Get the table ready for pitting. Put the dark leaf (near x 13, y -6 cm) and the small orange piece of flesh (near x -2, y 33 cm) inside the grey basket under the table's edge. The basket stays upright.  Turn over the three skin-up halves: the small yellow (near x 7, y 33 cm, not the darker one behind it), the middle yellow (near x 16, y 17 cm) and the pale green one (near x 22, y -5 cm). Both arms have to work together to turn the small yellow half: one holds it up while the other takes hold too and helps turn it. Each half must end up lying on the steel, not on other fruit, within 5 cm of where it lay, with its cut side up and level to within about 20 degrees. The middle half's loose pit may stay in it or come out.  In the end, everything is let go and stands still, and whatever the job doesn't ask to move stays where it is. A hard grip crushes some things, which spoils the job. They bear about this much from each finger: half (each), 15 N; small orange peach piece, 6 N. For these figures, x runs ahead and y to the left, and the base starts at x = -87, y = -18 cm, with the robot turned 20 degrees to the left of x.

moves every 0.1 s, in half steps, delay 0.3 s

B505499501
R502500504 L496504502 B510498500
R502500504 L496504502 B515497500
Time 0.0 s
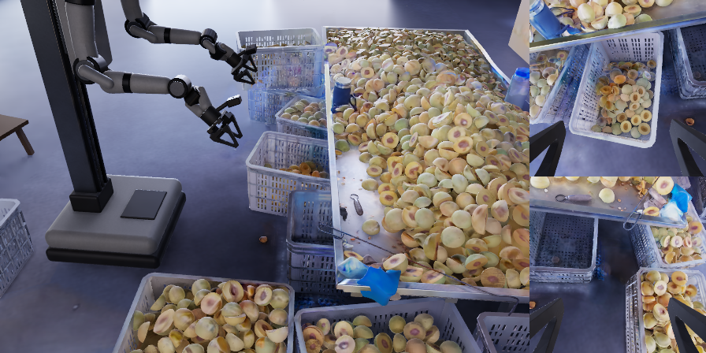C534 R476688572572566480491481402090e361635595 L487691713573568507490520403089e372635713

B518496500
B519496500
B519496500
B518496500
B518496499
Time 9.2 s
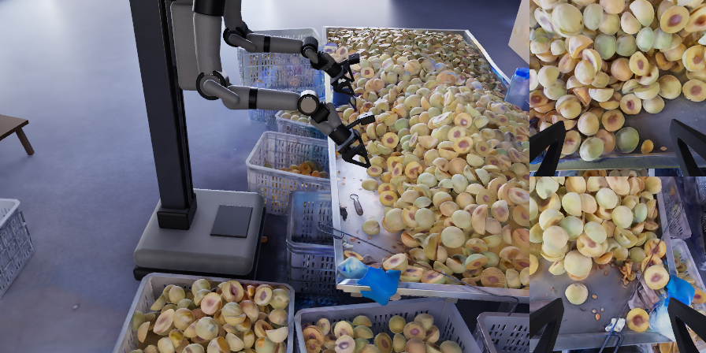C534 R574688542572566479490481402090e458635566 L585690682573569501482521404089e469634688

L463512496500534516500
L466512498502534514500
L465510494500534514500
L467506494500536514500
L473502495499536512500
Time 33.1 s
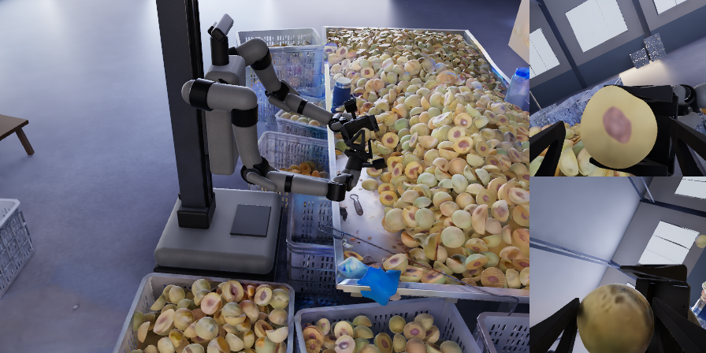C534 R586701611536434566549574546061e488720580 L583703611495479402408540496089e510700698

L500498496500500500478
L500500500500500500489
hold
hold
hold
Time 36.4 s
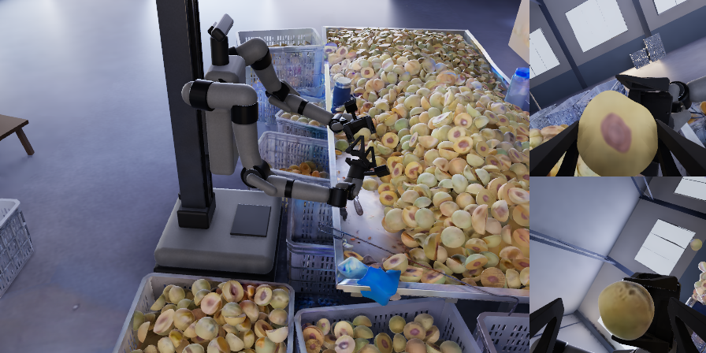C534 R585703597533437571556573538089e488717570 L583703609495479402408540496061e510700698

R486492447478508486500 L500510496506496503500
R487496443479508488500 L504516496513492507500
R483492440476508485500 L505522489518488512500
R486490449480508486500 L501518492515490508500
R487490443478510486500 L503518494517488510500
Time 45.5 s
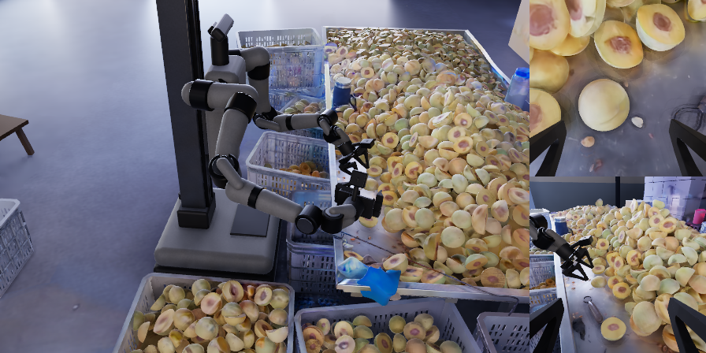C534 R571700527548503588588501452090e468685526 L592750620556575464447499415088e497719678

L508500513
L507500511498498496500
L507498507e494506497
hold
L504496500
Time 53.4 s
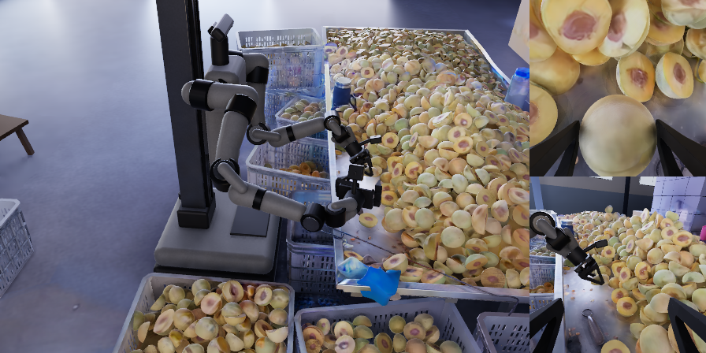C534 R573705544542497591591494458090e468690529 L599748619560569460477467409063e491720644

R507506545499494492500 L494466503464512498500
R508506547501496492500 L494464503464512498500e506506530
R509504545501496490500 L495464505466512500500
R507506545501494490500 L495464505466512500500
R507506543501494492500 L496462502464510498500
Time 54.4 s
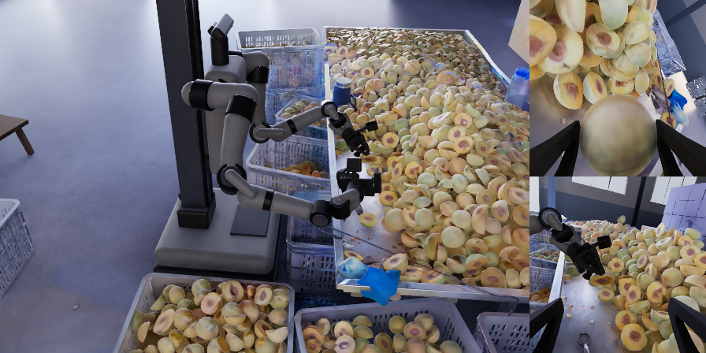C534 R577706564534489593591481464090e472698535 L595732620548526416462420454063e492722653

R509506541501496492500 L491462493464510498500
R509506541501496492500 L489460489462512499500
R509506543501496492500 L491462491462512501500
R507506543501496492500 L491456491462510499500
R509504543501496492500 L491456491462510499500e507498509
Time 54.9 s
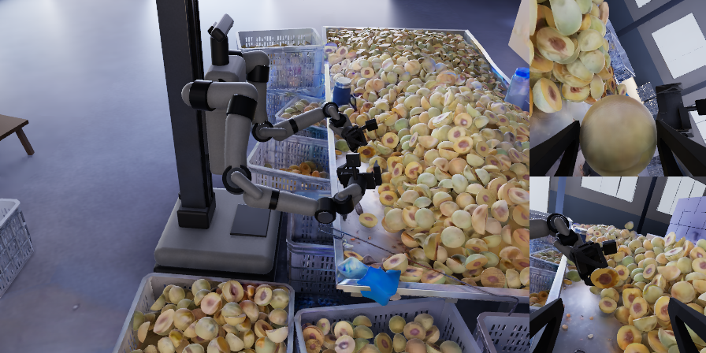C534 R578708575529486595591474468090e476701539 L592723618538497408459410485063e494722655

R509506543501494492500 L491458491460512501500e507498509
R509504543501494490500 L493466495464510500500
R507502545501494490500 L492460497464510498500
R505502546501494492500 L491456495462510499500
R505496542499494492500 L493456495462508499500
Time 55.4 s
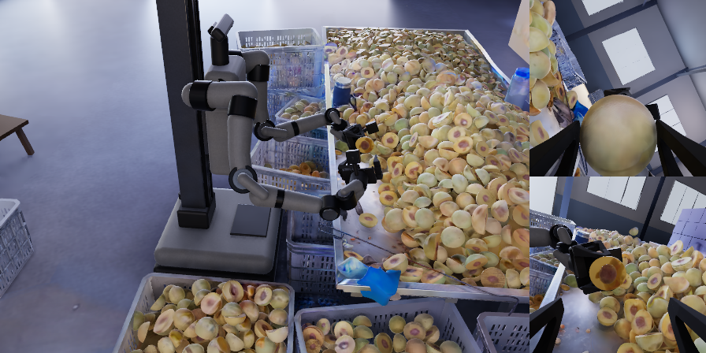C534 R580709585525483595590468471090e480704544 L589714615529467410460411520063e496721655

R504492536499496492500 L495460495466508498500
R505490526499496494500 L498470498475506497500e507498507
R505490522 L500476500484504498500e505500509
R502492520500498496500 L500484498490502499500
R502492518 L500490500490502499500
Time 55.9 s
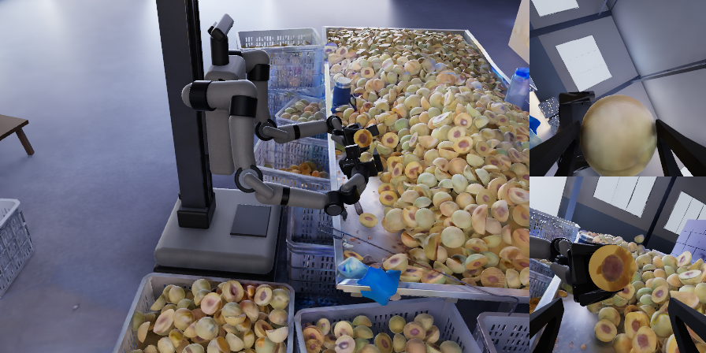C534 R581708594520481596589464474090e484706548 L587705613522441422462421548063e497720654

R502492520500498496500e512492501 L498490498490502499500
R502492516e512490499 L498488498490502499500
R503492510500498496500 L500488502492502499500
R503496510 L500490500492502499500e501502512
R503496508 L500490500e501502512
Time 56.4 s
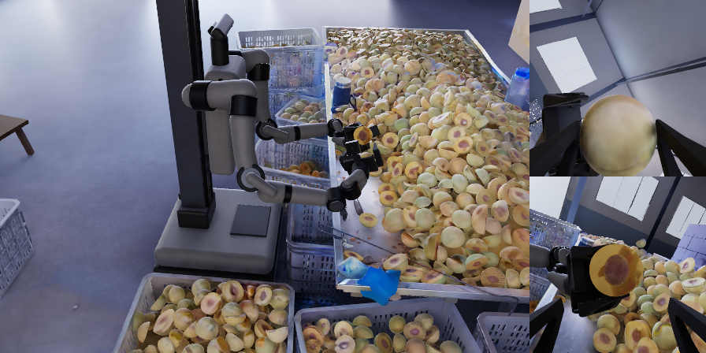C534 R581707599518480596589462476090e485706549 L586703612520437425463424554063e497720655

R502494504
L504500503
L504500503
L504500503
L502500504
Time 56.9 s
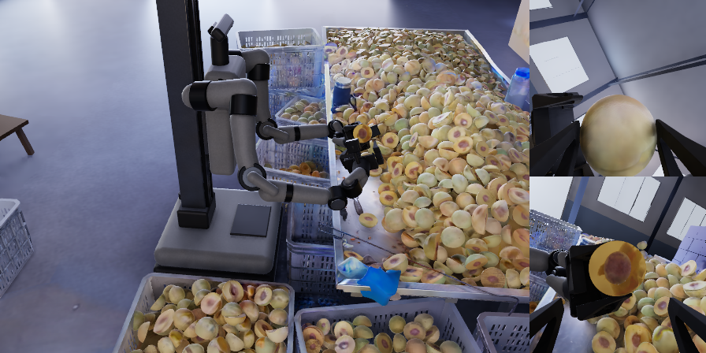C534 R582706599518480596589461476090e486706549 L585701612518433428464427558063e498720656

hold
hold
hold
R501498508
R502496514
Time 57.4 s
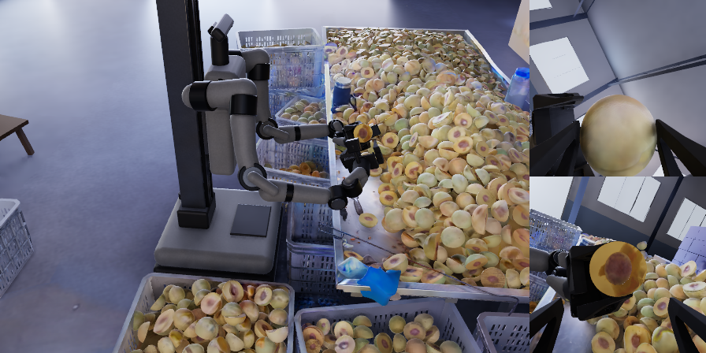C534 R582706599518480596589461476090e486705549 L586701612519433428463427558063e498720656

R503488528
R505486540
R501488528
R503490522
R503494524
R501494526
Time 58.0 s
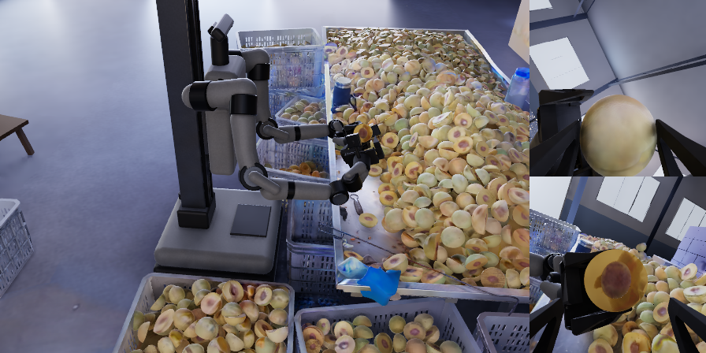C534 R583703605518480596588460475090e487706550 L586701612519433428463427558063e498720656

R502496516
R502498514
R502500516
R500498518
R502496516
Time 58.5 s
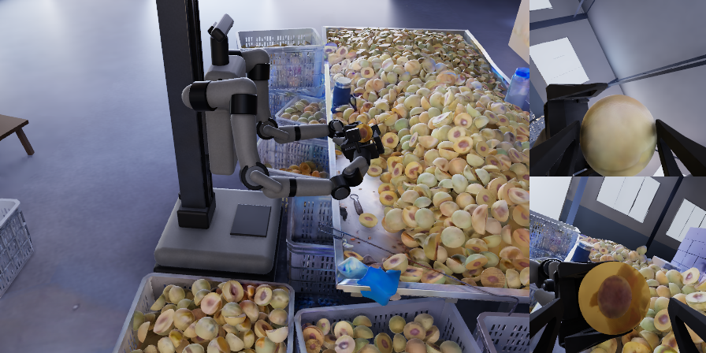C534 R584702609518480596588460475090e488706551 L586701612519433428463427558063e498720656

R501498510
R499500510
R499500512
R499500510500498500481
R501500506500498500481
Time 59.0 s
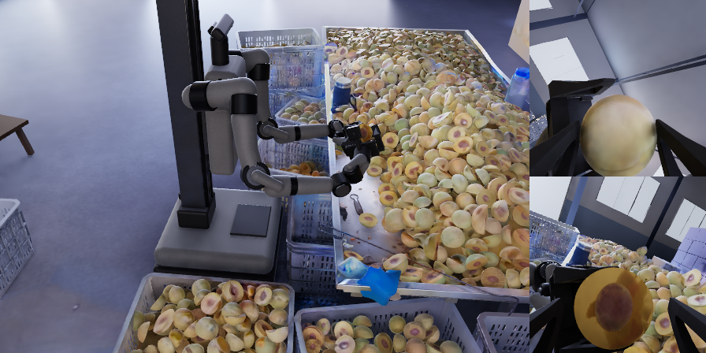C534 R585701612518480596588460475090e489706552 L586701612519433428463427558063e498720656

R498500502500498500491
hold
hold
hold
R498502500500500500494
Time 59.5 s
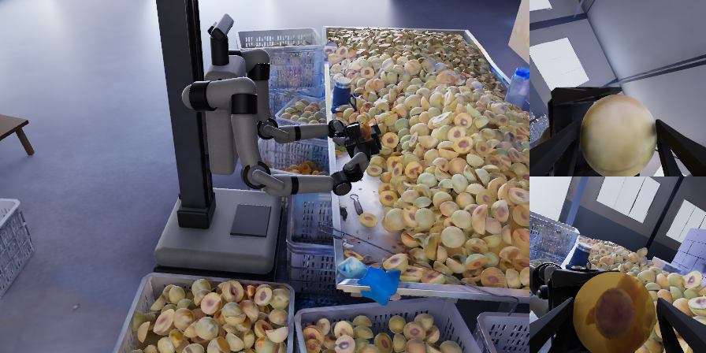C534 R585700613518480596588460475070e489706552 L586701612519433428463427558063e498720656

R500502500500500500494
hold
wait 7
R500502500500500500495 L500500500500500500527
R500502500500500500495 L500502500500500500527
R498498500500500500495 L500502500500500500516
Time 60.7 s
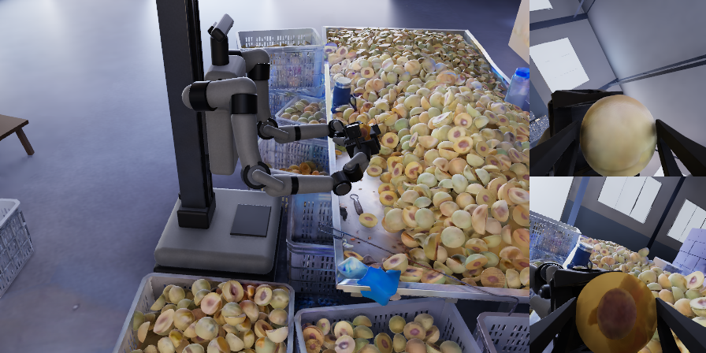C534 R584701614517480596588460476065e489706552 L586701612519433428463427558063e498720656

R498498502500500500508
hold
hold
hold
hold
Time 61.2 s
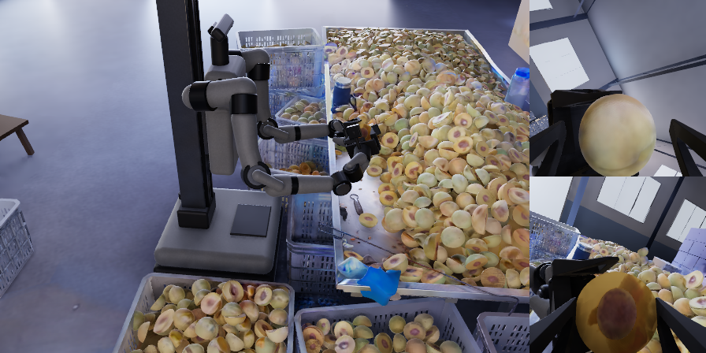C534 R585701613518480596588460476065e489706552 L586701612519433428463427558088e498720657

L500502502
L508508513
L513514523
R502506498497504504500 L517518538508496499500
R504510498493506509500 L518520546514494498500
R505518495486512514500 L514524549522492497500e502502548
R507526493482516520500 L510528547530490496500e494506549
R507528491481518522500 L508532549536488498500
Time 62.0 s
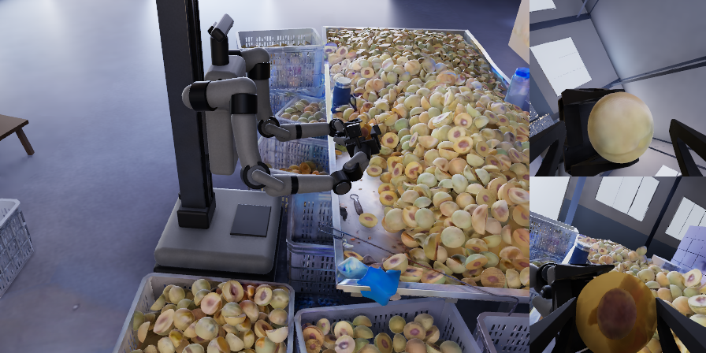C534 R585700613520482596589462474065e488705550 L588705619520437425463424554088e499719662

R507532489479520525500 L508526551536488498500
R507530491479520525500 L508532549536488500500
R507528489479520525500 L505538546536488500500
R509526489479520523500 L504538548538488501500
R511520491481518522500 L504538550538488501500
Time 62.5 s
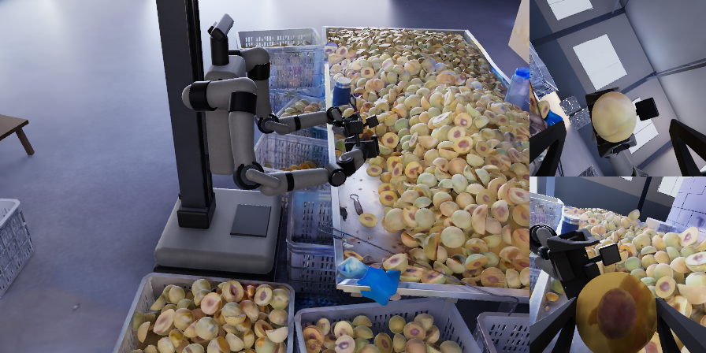C534 R588707612538504592590477464065e483699542 L591711630526460412456414527088e498720672

R511522493481518522500 L506534550538488499500e485502544
R509522495481520522500 L506536548538488499500e485500544
R513530505481520522500 L504534550536488498500
R514540514483518522500 L506530550536488498500
R515550524483518522500 L508534551536488500500
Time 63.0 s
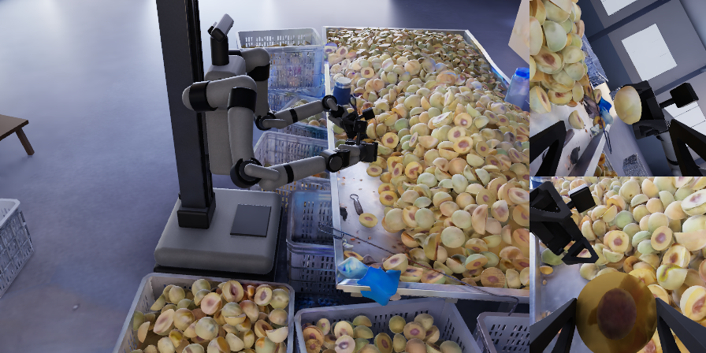C534 R590716610551531581586489450065e484694538 L592720642536491407456411492088e495721680

R518554532484518522500 L506532550536488500500
R517534522489512511500 L504522532524492499500
R517532524489512511500 L503522528524492499500
R517550526484516518500 L504530530530490500500
R515534522489510513500 L503522522522492499500
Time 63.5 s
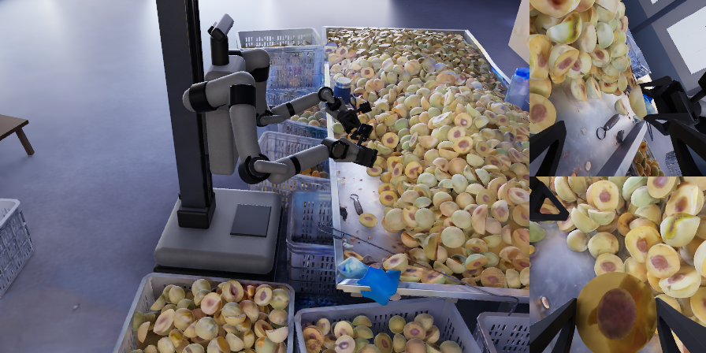C534 R592729616553552567579498439065e490693543 L594725653544514411456417465088e493720686

R512534531491510513500 L502522516522492499500e488502518
R517550526484516516500 L502528518530490498500e486502516
R517536524489512511500 L499516510522494499500
R510532533493508511500 L501520510524492499500
R515548524488512516500 L502530516532490498500
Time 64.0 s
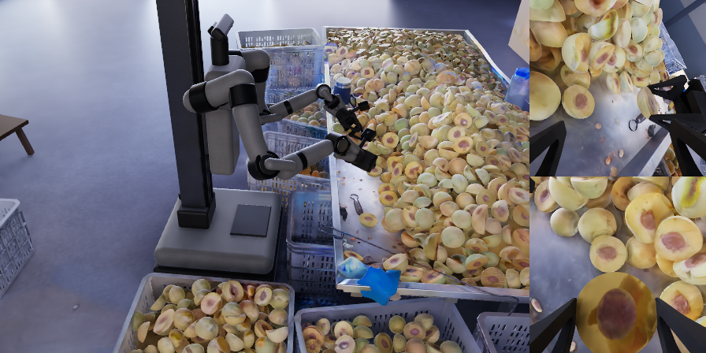C534 R596742619553568551569500428065e497696552 L595731658551534421460428444088e491721688

R512554519489510511500 L500532514536490498500
R508540519496504504500e508516537 L502532520538488500500
R505536509 L502530520536488498500
R497540508 L502530518536488498500
R498530502 L502532520536488500500
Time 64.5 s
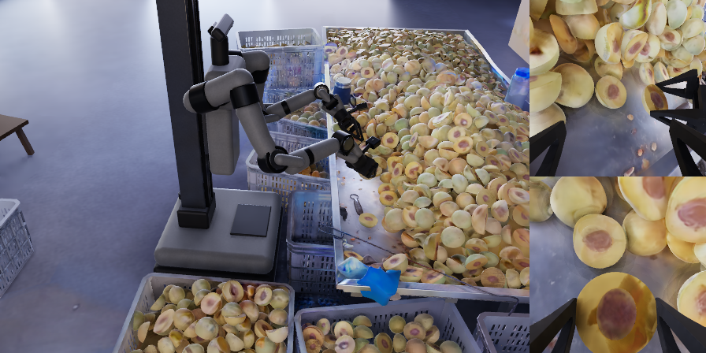C534 R598753624549577541564500423065e503699563 L595738662557553437465447423088e488721689

R498522502 L502530520536488498500e493500509
R501510506 L503526522538488498500e493500511
R501506506 L500528520536488498500
R501504506 L502524518534490498500
R498504504 L502524518532490498500
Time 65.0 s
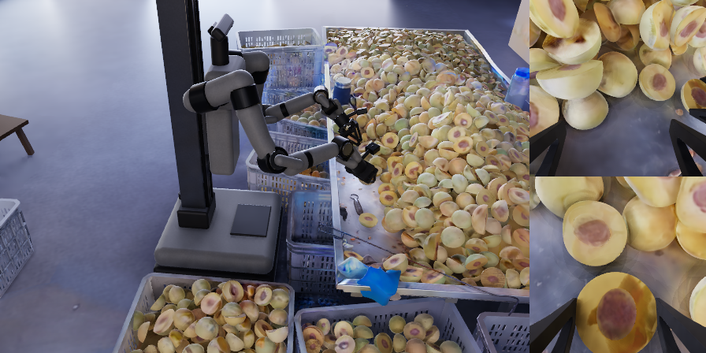C534 R598759624549577541564500423065e503701566 L596745667563569464474475407088e487722689

R498502504 L504518514524492497500
R498502504 L503512510516494498500
R500504502502500500517 L501506506508496499500
R500502502502500500517
R498502502500500500510
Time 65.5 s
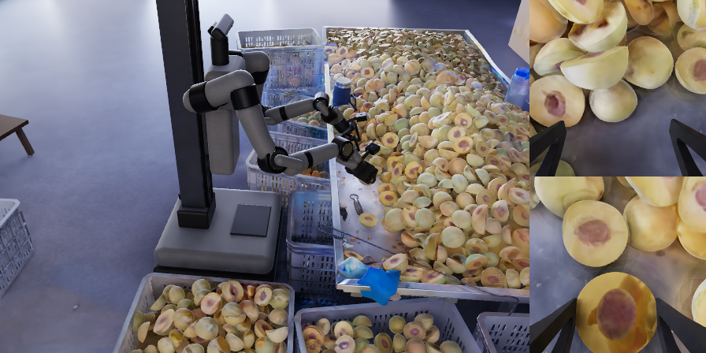C534 R598760625549577541564501423065e503701566 L596750671566574486480498402088e486722688

hold
hold
hold
R500484500
R500472500
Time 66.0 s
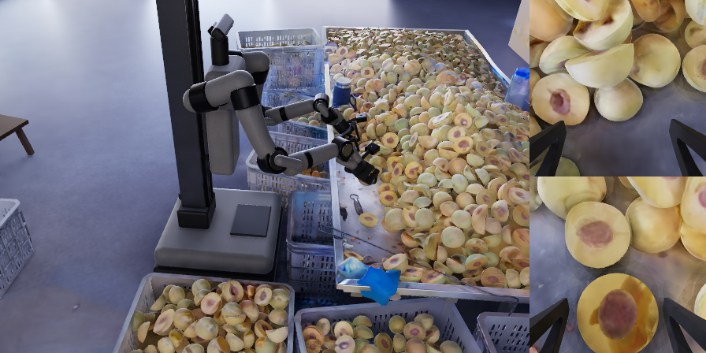C534 R598760625549577542564501423081e503701566 L596750671566574487481500402088e486722688

R502474500
R497482494
R496482486
R499480488
R499482488
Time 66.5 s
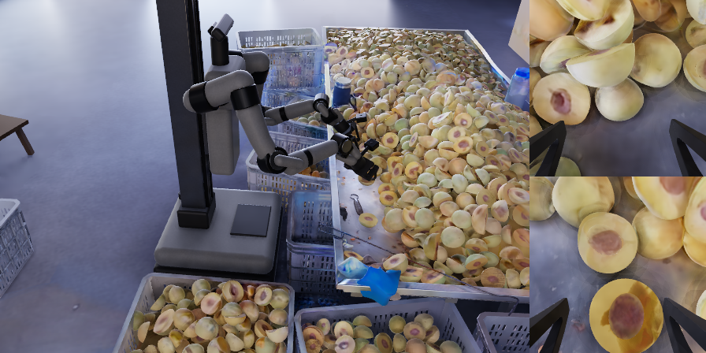C534 R597756627548577542564501424081e503701566 L596750671566574487481500402088e486722688

R499484488
R499482490
R499482490
R499486492
R501492494
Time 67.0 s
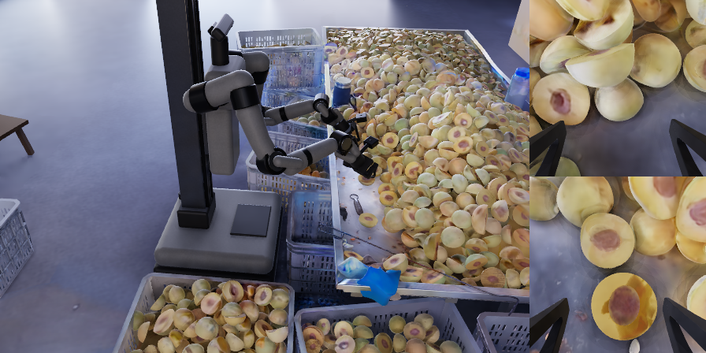C534 R596752625548577542564501423081e502700564 L596750671566574487481500402088e486722688

R503498494
R503498494
R504496496
R504496496
R502498496
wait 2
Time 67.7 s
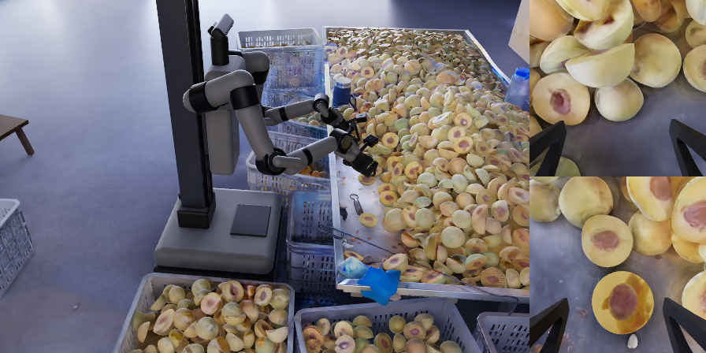C534 R596751625549576542564501423081e502700563 L596750671566574487481500402088e486722688

hold
hold
L502504498500494502479
L504510496500490502479
L503520490498482504489
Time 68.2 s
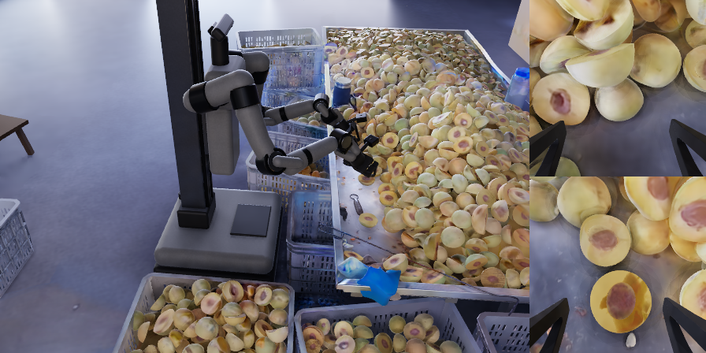C534 R595751624549577542564501423081e502700562 L596750671566574487481500402088e486723687

L503522492499476506500
L501518488497480506500e508510431
L499516488497484506500e506508433
L499518488497486506500
L499520488497486506500
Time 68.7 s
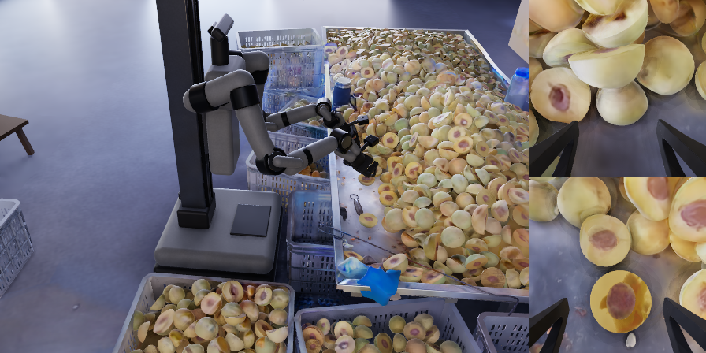C534 R596751624549577542564501423081e502700562 L598753670566575499497501400066e488724677

L499518494499484506500
L501516494498486504500e507496439
L502514498498486504500e507494439
L501510492494492503500
L500504496
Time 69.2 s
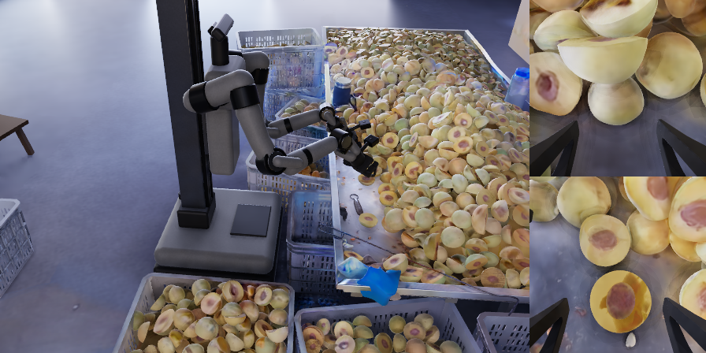C534 R596751624549577542564501423081e502700562 L598757669563578508510502401066e489724665

L499502506
L499504506
L499504506
L499502506
L498502504
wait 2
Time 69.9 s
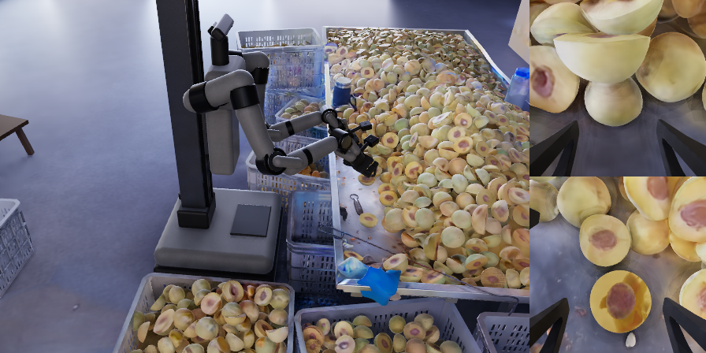C534 R596751624549577542564501423081e502700562 L598758667562578508514499401066e490724659

hold
L500504502
L502506502
L506510501
L510510501
L510510501e506496479
L514506498e505494477
L513506488
L511510491
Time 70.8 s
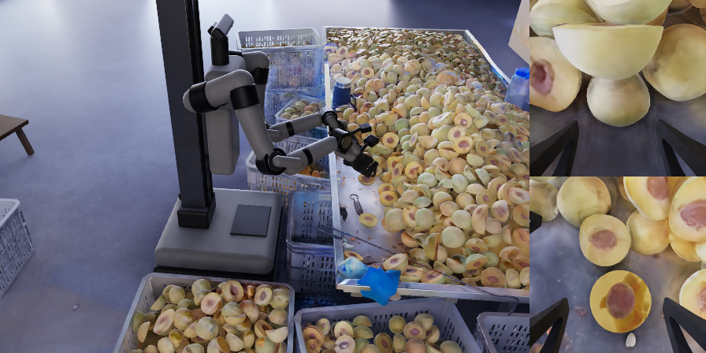C534 R596751624549577542564501423081e502700562 L598761670560579510515502401066e491724658

L513508494
L513506492
L509506491
L507504491e502498486
L507506491e502498484
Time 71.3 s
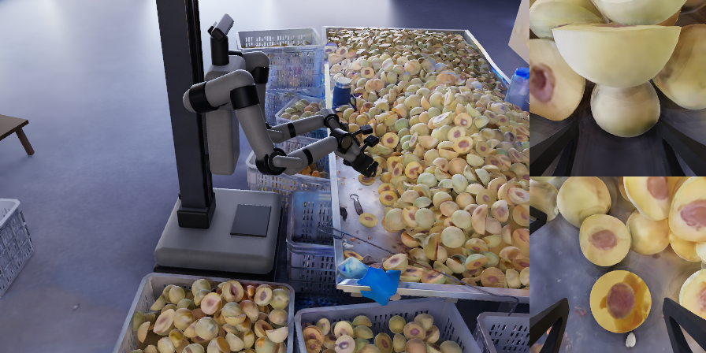C534 R596751624549577542564501423081e502700562 L600764670560579510515501401066e492723656

L505504491
L503506492
L503506494
L503508494
L501508494
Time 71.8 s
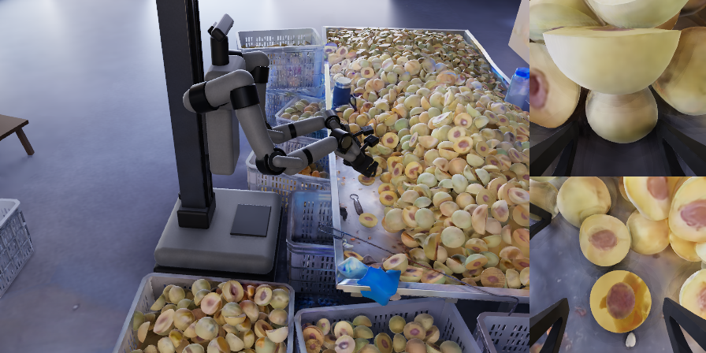C534 R596751624549577542564501423081e502700562 L601764669561579510515501401066e492722654

L501510494
L499512494
L500500500500500500500
L500500500
hold
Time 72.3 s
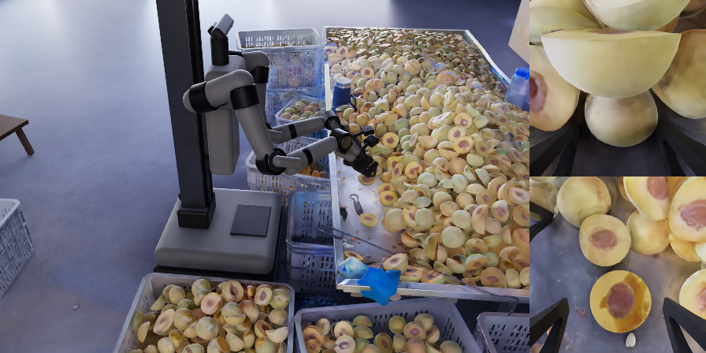C534 R596751624549577542564501423081e502700562 L602764669562578510515500401066e492722654

hold
hold
L500500496
hold
hold
hold
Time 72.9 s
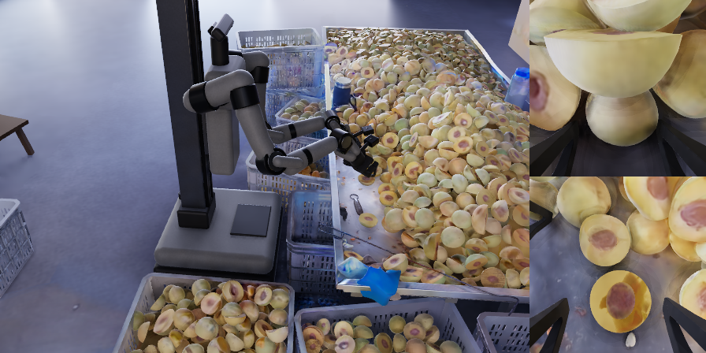C534 R596751624549577542564501423081e502700562 L601764669562578510515500401066e492722654

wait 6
L502498500502500498491
L500498500502500498491
L500500500500500500495
hold
hold
hold
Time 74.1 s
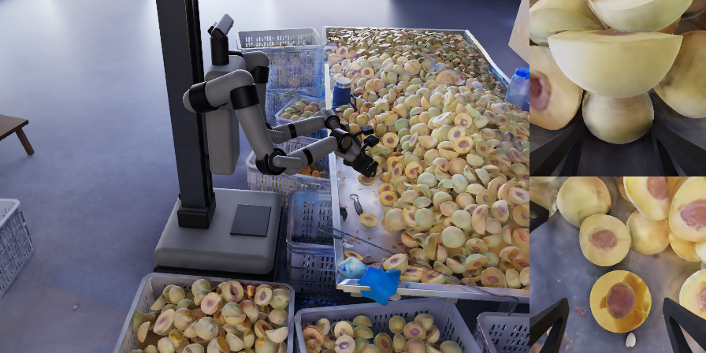C534 R596751624549577542564501423081e502700562 L602764670562578510515500401057e492722654

hold
hold
hold
hold
L500502500500500500506
L500502500500500500506
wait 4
L500502500500500500493
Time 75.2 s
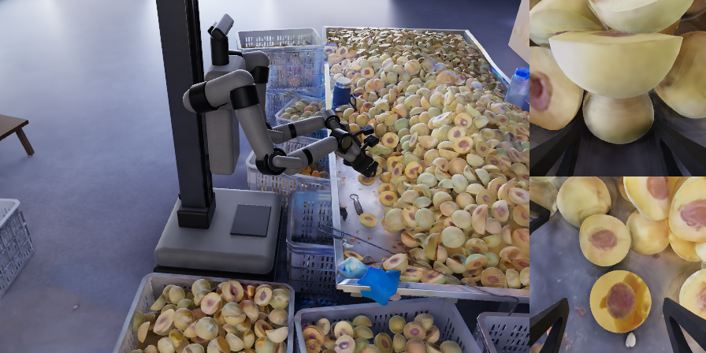C534 R596751624549577542564501423081e502700562 L602764670562578510515500401062e492722654

L500502500500500500493
L498502500500500500495
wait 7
L502500500500500500506
L502500500500500500506
hold
hold
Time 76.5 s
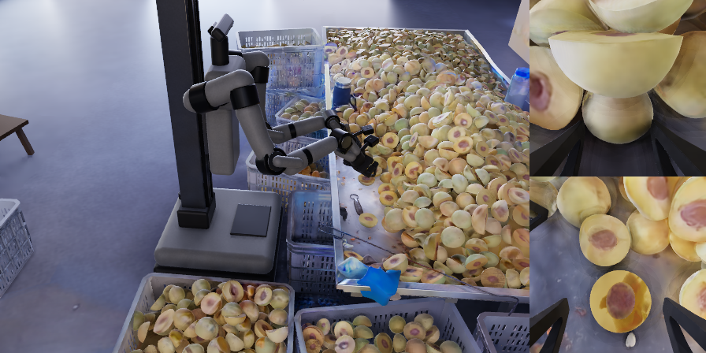C534 R596751624549577542564501423081e502700562 L601764670562578510515501401057e492722654

hold
hold
L500500500500500500493
L500500500500500500493
hold
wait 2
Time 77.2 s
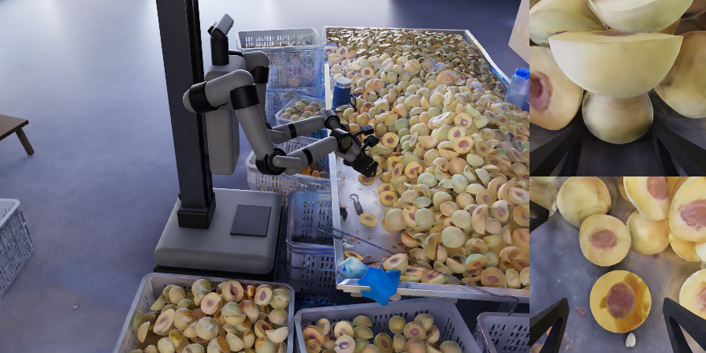C534 R596751624549577542564501423081e502700562 L601764670562578510515501401054e492722654

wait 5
L500502500500500500506
L500502500500500500506
hold
hold
hold
hold
